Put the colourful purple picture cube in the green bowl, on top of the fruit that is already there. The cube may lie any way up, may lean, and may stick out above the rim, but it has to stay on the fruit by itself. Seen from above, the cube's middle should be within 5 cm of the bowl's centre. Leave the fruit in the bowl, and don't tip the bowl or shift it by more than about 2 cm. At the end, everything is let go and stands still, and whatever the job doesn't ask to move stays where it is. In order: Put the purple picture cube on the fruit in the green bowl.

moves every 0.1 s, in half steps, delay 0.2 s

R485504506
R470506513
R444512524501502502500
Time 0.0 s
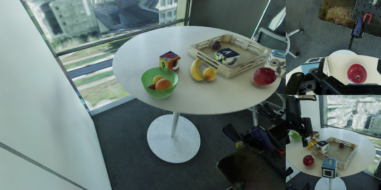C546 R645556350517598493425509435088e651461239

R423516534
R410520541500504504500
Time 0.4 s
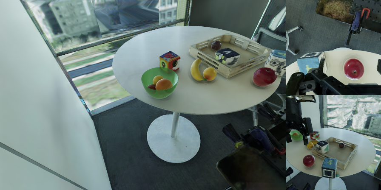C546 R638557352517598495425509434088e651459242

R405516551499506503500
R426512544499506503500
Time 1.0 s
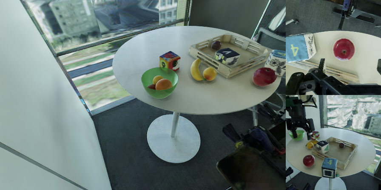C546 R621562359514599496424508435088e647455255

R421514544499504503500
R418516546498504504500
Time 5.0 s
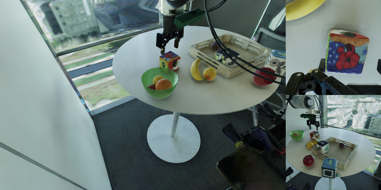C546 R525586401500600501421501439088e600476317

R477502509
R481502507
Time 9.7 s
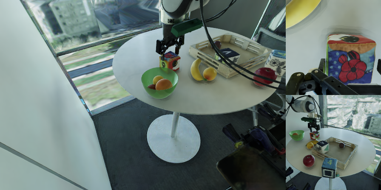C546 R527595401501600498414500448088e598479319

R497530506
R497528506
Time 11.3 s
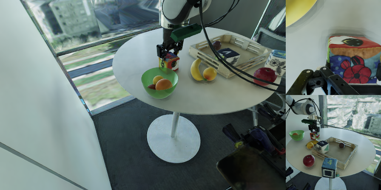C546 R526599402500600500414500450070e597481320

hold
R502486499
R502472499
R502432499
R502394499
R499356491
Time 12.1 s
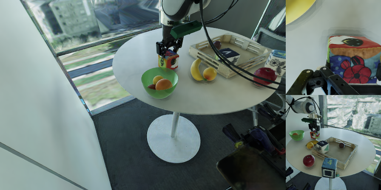C546 R525594403499600501414500450070e598479319

R474366413
R467412392
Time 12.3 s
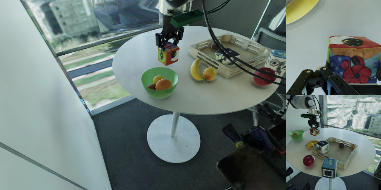C546 R525583403499600501414500450070e600476317

R466448383
R476474389
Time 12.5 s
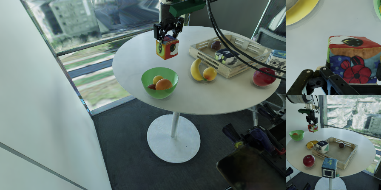C546 R522574398499600502414500450070e601473313

R483486392
R484488398
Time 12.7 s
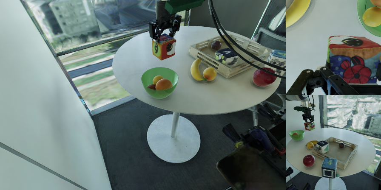C546 R517571390499600501414499449070e601470309

R485488407
R486486413
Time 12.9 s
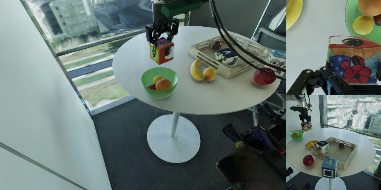C546 R514572383499600500414499450070e601469307

R490484424
R495484436
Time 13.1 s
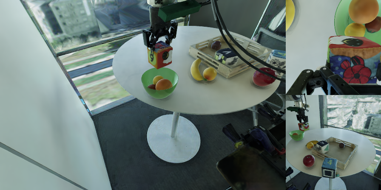C546 R512573378500600499414499450070e600468305

R500482449
R503482459
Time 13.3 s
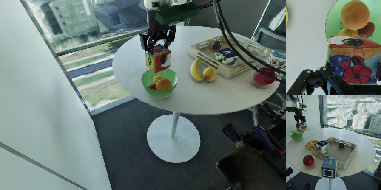C546 R509573371500600499414499450070e600467303

R505482465
R505480469
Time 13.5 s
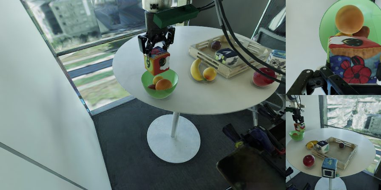C546 R508574368500600498414499450070e600467302

R507480473
R507480473
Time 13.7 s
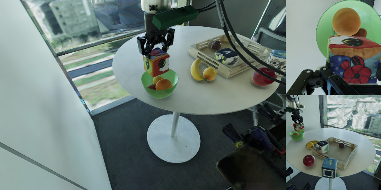C546 R507574366500600498413499450070e600467302

R508480479
R508480479
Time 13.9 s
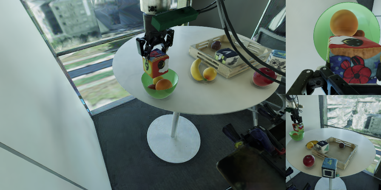C546 R507574364499600498413499450070e600467301

R508480479
R510480482
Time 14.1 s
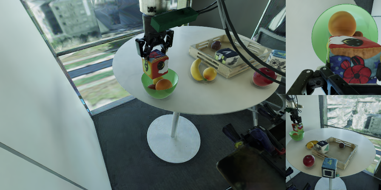C546 R506574363499600498413499450070e600466301

R512480486
R513480490
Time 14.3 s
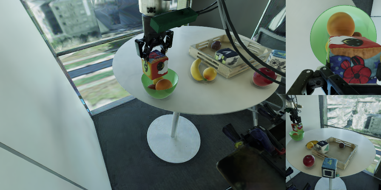C546 R506574362499600498413499450070e600466300

R514480492
R512480493
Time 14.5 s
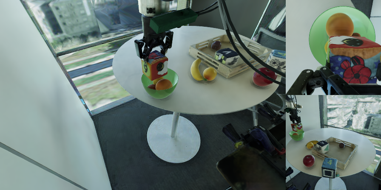C546 R506574362500600498413499450070e600466300

R510486494
R509492495
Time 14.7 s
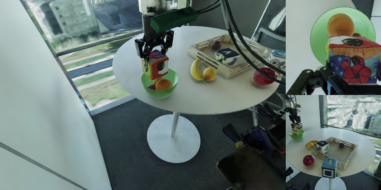C546 R506573361500600499414500450070e601465299

R506498499
R503504501
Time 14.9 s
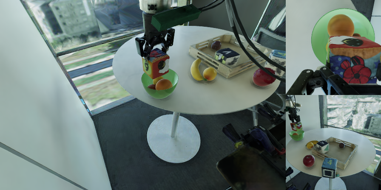C546 R507571361500600500414500449070e602465299

R501504502
R499504503
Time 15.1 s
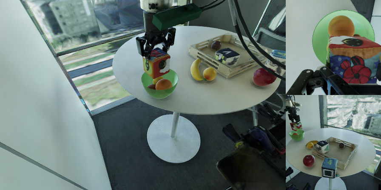C546 R507571360500600501414500449070e602464298

R498502504
R497502502
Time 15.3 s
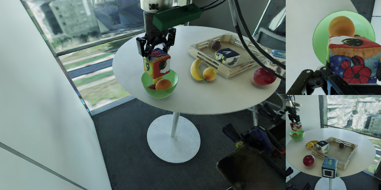C546 R508571360500600500414500449070e602464298

R497502502
R497502502
R497502502
R495502503
R495502503
R495502503
R495500503
R495500503
R497498502
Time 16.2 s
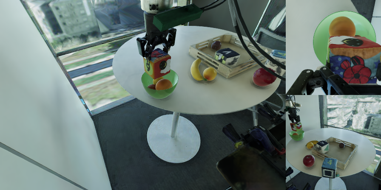C546 R508572360500600500414500449070e602464298

hold
hold
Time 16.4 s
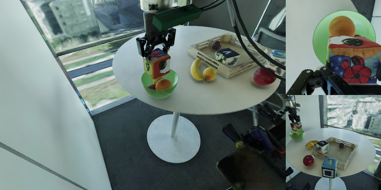C546 R507572360500600500414500449070e602465299

hold
hold
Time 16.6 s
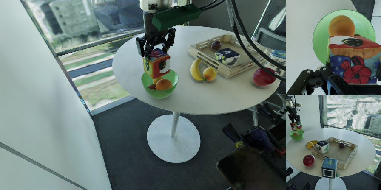C546 R507571361500600500414500449070e602465299

hold
R500506500
R500512500
R500514500
R500518500
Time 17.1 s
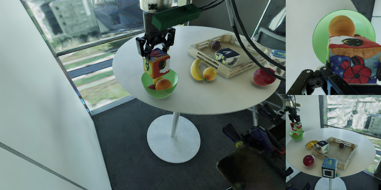C546 R507572361500600500414500449070e602465299

R498520501
R498518501
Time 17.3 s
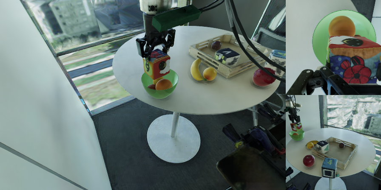C546 R507573360501600499414501449070e602465299

R497520502
R498520504
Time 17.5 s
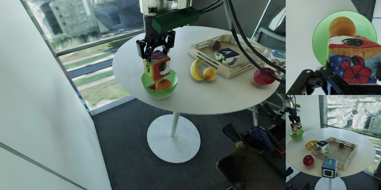C546 R508574360502600499414501449070e601465299

R496518505
R498520504
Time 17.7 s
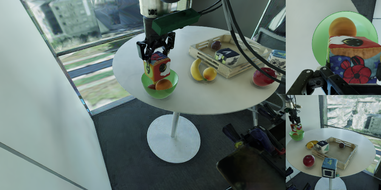C546 R508575360502600499414501449070e601466300

R498522504
R498520504
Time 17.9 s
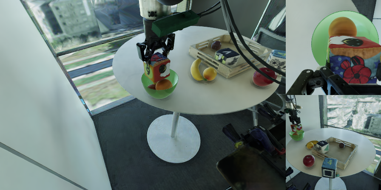C546 R508576360502600499414501449070e600466300

R499520503
R500500500500500500490
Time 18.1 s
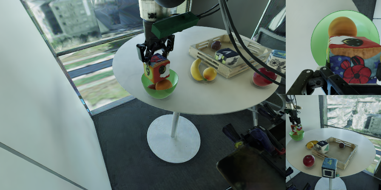C546 R507577360502600499414501449070e600466300

R500500500
hold
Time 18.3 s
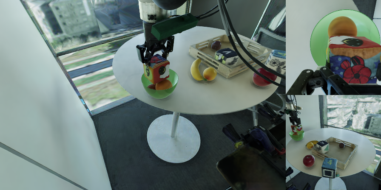C546 R507578360502600498414501449070e600467301

hold
hold
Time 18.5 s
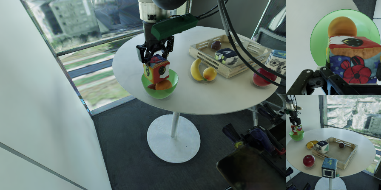C546 R507578361502600498414501449070e600467301

hold
R502500499500500500518
R502500499500500500518
R502500499500500500518
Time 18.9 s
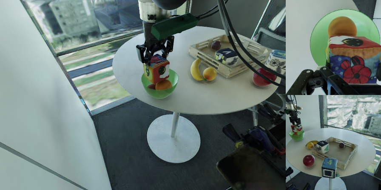C546 R507578361502600499414501449070e600467301

R502500499500500500512
hold
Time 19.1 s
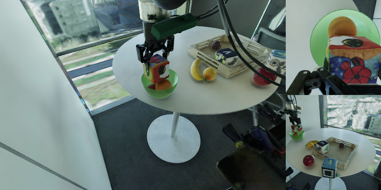C546 R507578361502600499414501449076e600467301

hold
hold
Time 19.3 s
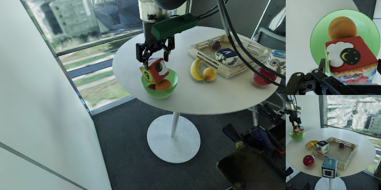C546 R507578361502600499414501449088e600467301

hold
hold
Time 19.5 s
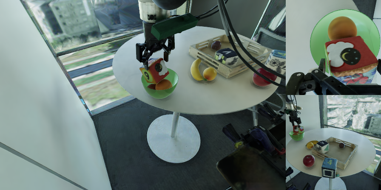C546 R507578361502600498414501449088e600467301

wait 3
R500494500
R500488500
R500472500
R500456500
R498430501
R498412501
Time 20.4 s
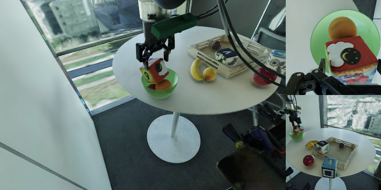C546 R507577361502600498414501449088e600467301

R499402498
R499400498
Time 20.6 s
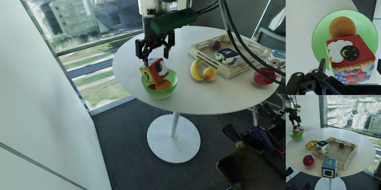C546 R507573361502600499414501449088e601466300

R498418497
R497438495
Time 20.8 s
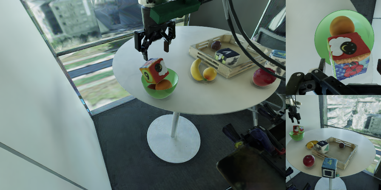C546 R507566361503600499414502450088e602465299

R494464494
R494482494
